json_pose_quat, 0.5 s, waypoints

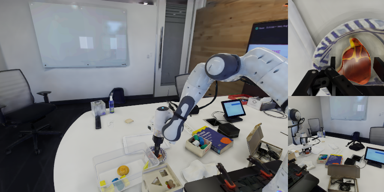R 515 284 23, 2 3 -100, -91 42 -1, 67. Camera -165 592 720, 89 -28 -36, -28 -96 3
{"arm": {"position": [0.515, 0.284, 0.023], "rotation": [0.019, -0.540, 0.841, 0.008], "gripper": 0.067}}

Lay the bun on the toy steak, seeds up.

{"arm": {"position": [0.505, 0.303, 0.167], "rotation": [0.009, -0.406, 0.914, 0.006], "gripper": 0.088}}
